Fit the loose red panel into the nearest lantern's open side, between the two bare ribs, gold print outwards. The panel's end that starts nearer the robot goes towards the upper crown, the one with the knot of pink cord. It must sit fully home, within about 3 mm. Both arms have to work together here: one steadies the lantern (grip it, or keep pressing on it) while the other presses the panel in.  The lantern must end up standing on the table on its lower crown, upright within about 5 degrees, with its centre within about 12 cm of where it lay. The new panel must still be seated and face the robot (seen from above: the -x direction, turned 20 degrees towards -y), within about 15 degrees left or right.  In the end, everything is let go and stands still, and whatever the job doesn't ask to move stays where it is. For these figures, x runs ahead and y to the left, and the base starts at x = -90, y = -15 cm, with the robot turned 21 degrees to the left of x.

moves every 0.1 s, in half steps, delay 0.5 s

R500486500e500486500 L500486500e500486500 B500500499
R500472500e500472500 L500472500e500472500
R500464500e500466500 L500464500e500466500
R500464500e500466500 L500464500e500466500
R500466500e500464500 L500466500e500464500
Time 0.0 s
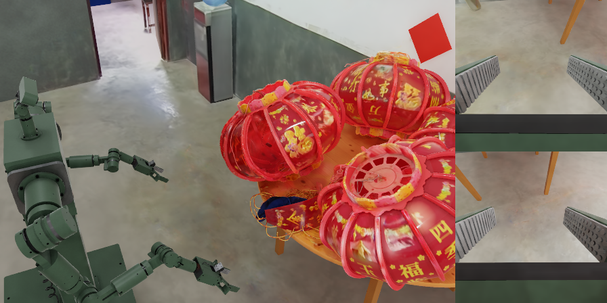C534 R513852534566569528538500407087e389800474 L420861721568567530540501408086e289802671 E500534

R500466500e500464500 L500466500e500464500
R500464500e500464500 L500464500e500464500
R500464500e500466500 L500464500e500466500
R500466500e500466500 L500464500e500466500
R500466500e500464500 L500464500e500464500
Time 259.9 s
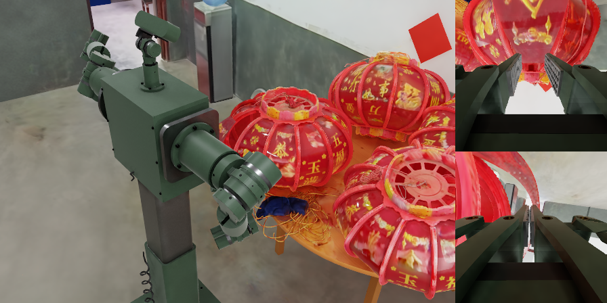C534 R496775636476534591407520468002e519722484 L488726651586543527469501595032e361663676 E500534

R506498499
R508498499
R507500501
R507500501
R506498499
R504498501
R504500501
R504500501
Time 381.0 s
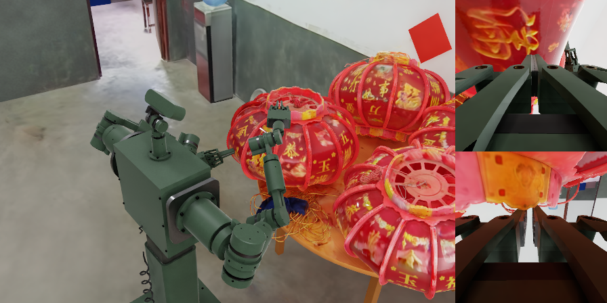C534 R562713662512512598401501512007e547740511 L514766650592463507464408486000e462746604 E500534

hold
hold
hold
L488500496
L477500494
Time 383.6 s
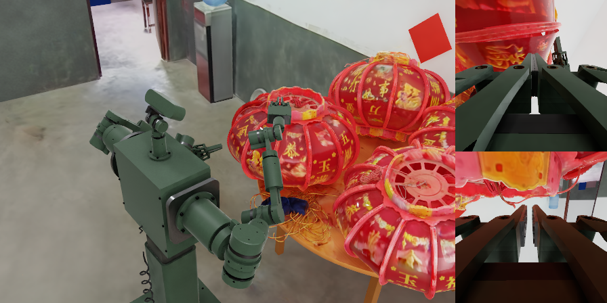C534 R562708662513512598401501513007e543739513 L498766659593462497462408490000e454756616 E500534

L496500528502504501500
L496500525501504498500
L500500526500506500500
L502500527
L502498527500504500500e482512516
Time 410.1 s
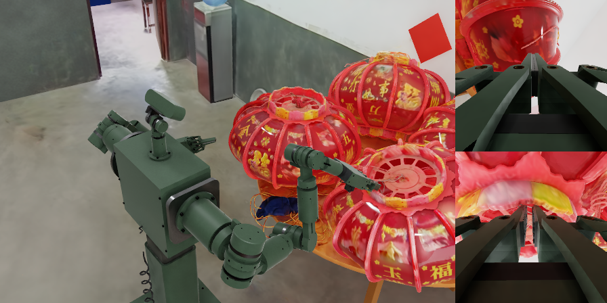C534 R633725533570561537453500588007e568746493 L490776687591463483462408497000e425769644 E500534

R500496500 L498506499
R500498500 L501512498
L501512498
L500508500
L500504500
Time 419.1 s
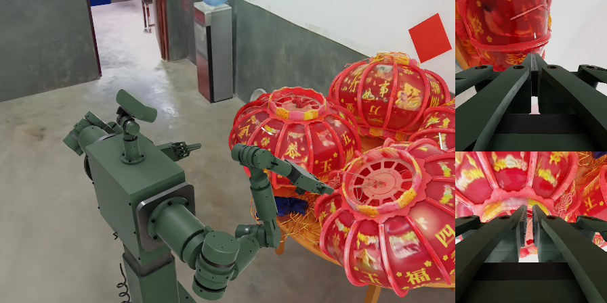C534 R589722523569563537453500588007e537741489 L471776673591463483462408497000e401765631 E500534

B482504500
B482504500
B482504500
B482504500
B482504500
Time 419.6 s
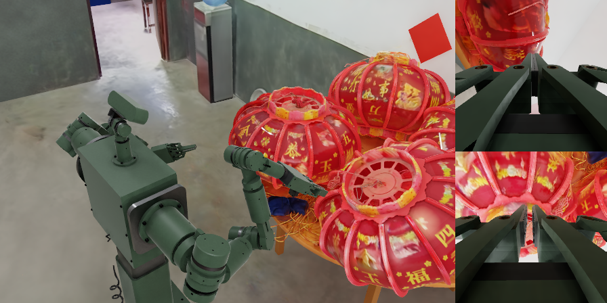C534 R584722521569563537453500588007e531741487 L465776671591463483462408497000e395765629 E500534

B482504500
B482504500
B482504500
B487503500
B491501500
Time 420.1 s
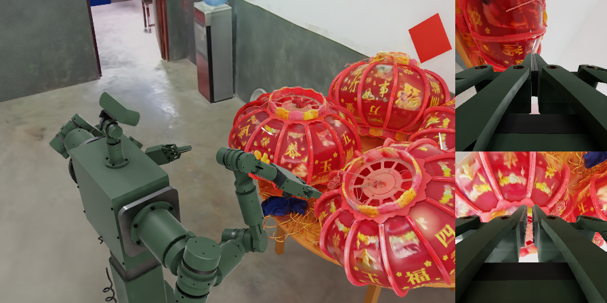C534 R578722518569563537453500588007e526741484 L460776669591463483462408497000e390765626 E500534

hold
hold
hold
hold
R505508494501498496500
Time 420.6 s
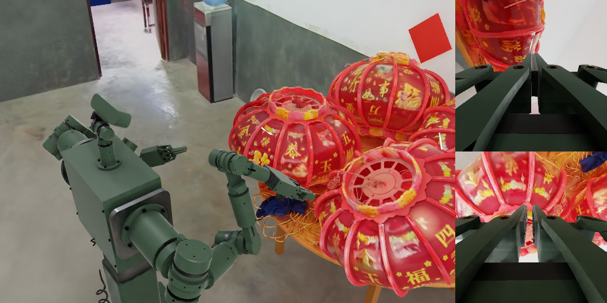C534 R573722516569563537453500588007e521741482 L455776667591463483462408497000e385765625 E500534

R510518487501496493500
R512522484501496493500
R512520484501496493500
R510518487499496494500
R509518489499496494500
R510520487499496494500
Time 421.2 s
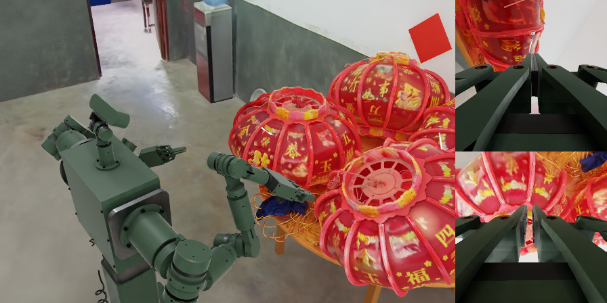C534 R575724515570560539451501587007e520745479 L455776666591463483462408497000e385765624 E500534

R511522486499496494500e484536475
R511522486501494493500e484538472
R507520488501496496500
R508520486501496496500
R511520486501496493500
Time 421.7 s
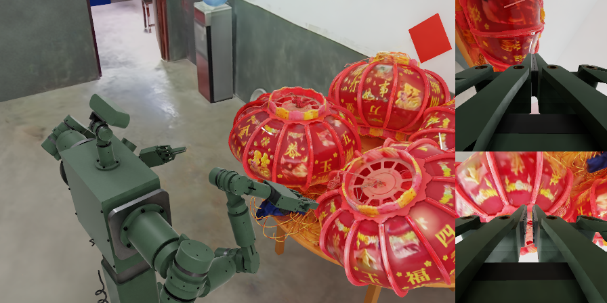C534 R578729511572555541448505585007e519755471 L455776666591463483462408497000e385765624 E500534

R511522483499496494500
R510522485499494494500
R510518487499496494500
R510520487499498494500
R511520486499496494500
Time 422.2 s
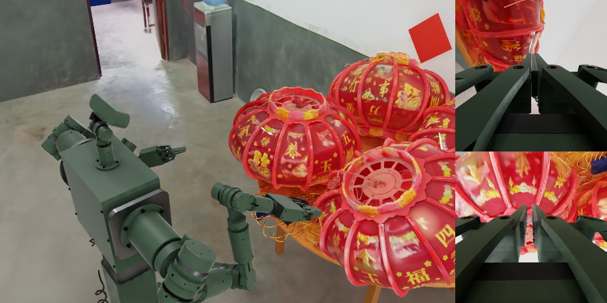C534 R580734508574551545445507583007e516763464 L455776666591463483462408497000e385765624 E500534

R510522485499494494500
R510522485501496493500
R508520486499498494500
R508520486498496496500
R510522485499494494500
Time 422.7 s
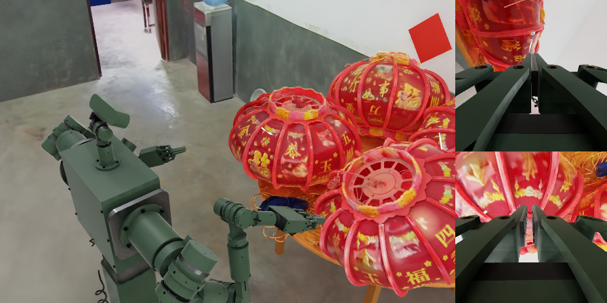C534 R583739505574546548441510580007e512772452 L455776666591463483462408497000e385765624 E500534

R511522483501496493500
R510524485499496494500
R508522486500496497500
R508520486501496496500e464512464
R511520486501496493500e458512459
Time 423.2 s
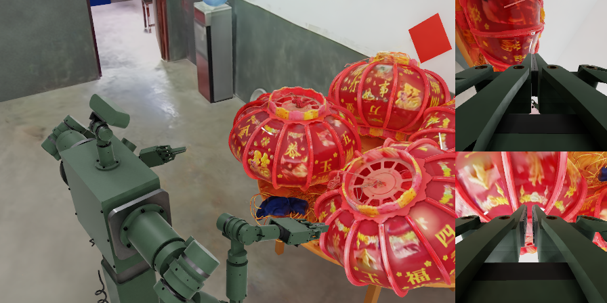C534 R586744501575541552438514577007e505779440 L455776666591463483462408497000e385765624 E500534

R510524485499496494500
R510524485499496494500
R508520486499496494500
R510522487498496496500
R513522490499496494500
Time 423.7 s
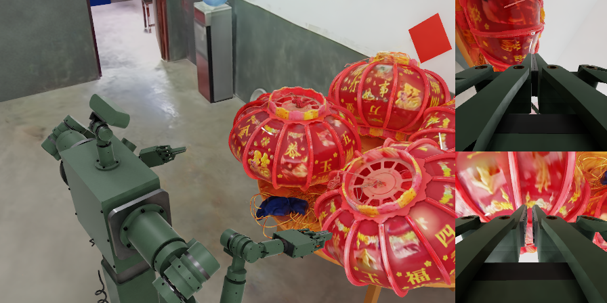C534 R589750497575535556436518575007e495784426 L454776666591463483462408497000e385765624 E500534

R511522489501496493500
R510522487499496494500
R509520489498496496500
R511514496
R510514500
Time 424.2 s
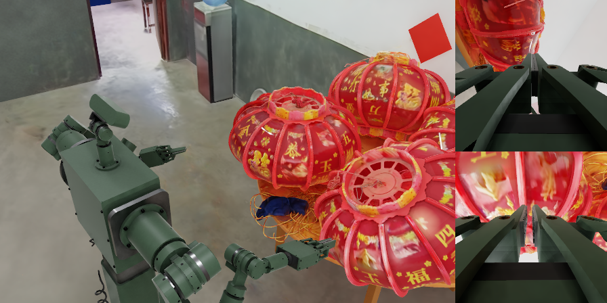C534 R592754495575531559434521572007e488785416 L454776666591463483462408497000e385765624 E500534

R509512502
R509508502
R509506502
R508506503
R508506503
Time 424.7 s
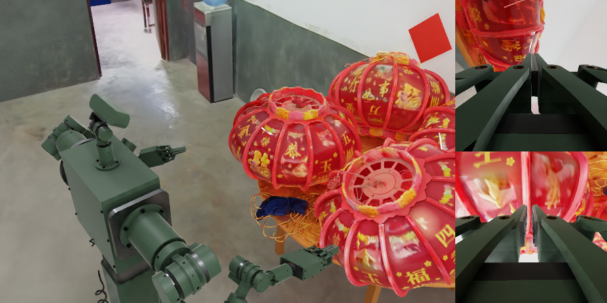C534 R594759493574529561433524570007e483785409 L455776666591463483462408497000e385765624 E500534

R508506503
R505504504
R505504504
R504502501
R504502501
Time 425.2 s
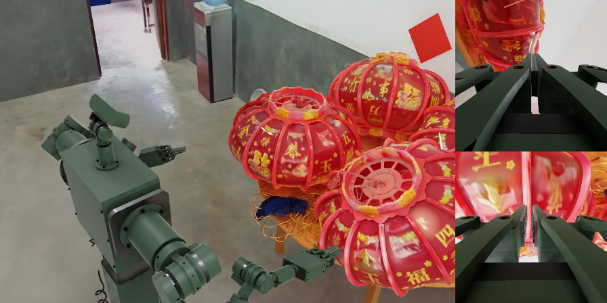C534 R597761494574529561433524570007e484785409 L455776666591463483462408497000e385765624 E500534

R505502504
R503502502
R503502502
R503502502
R502502501
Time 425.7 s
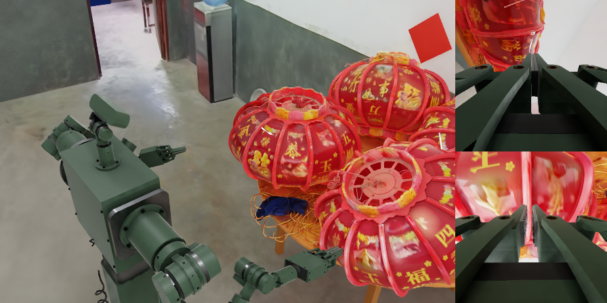C534 R598763495574529561433524570007e484785409 L455776666591463483462408497000e385765624 E500534

R503502502
R504502501
R504502501
hold
R502500501
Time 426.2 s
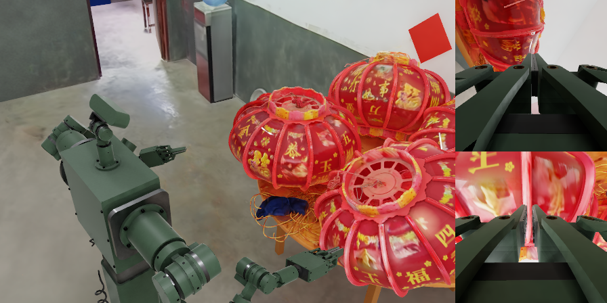C534 R599763495574529561433524570007e485785410 L455776666591463483462408497000e385765624 E500534

R503502502
R503502502
hold
hold
hold
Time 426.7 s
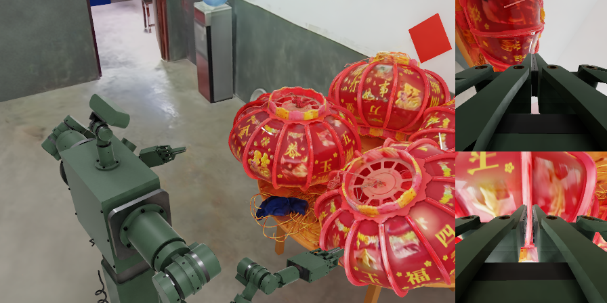C534 R600764496574529561433524570007e485785410 L455776666591463483462408497000e385765624 E500534

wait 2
R506500502
R510500500
R507500501
R506500502
R508500503
R506500502
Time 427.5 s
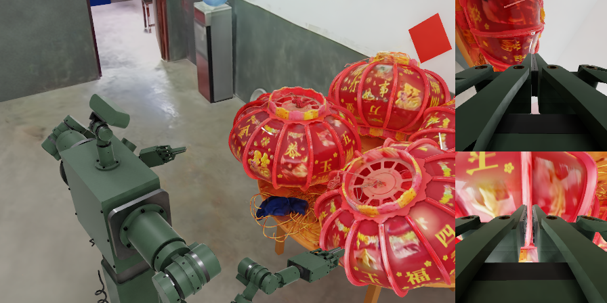C534 R601765496574529561433524570007e485785410 L455776666591463483462408497000e385765624 E500534

R503500502
R505500504
R505500504
R503500502
R503500502
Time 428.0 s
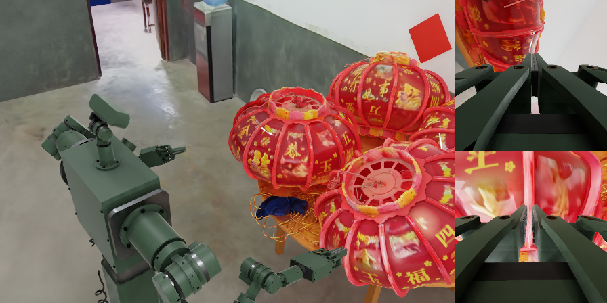C534 R603765496574529561433524570007e487785410 L455776666591463483462408497000e385765624 E500534

R502500504
R502500504
hold
R502498504
R502498504
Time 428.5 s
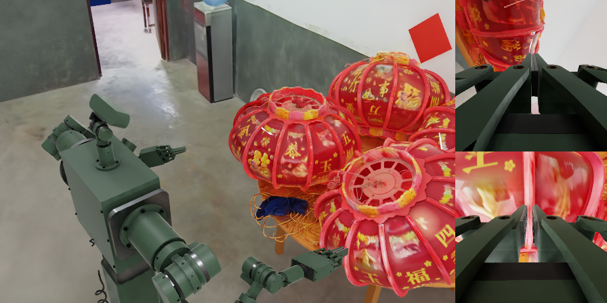C534 R604765497574529561433524570007e488785411 L455776666591463483462408497000e385765624 E500534

R502500504
hold
R502500504
R502500504
R502500504
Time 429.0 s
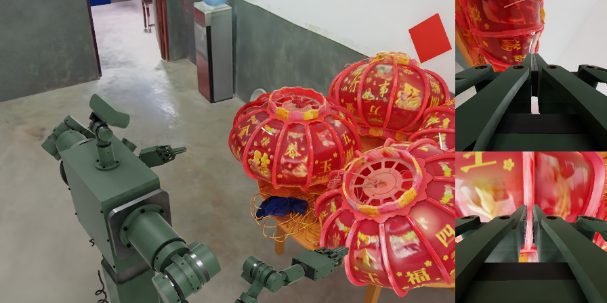C534 R604765498574529561433524570007e488785412 L455776666591463483462408497000e385765624 E500534

R502500504
hold
hold
hold
hold
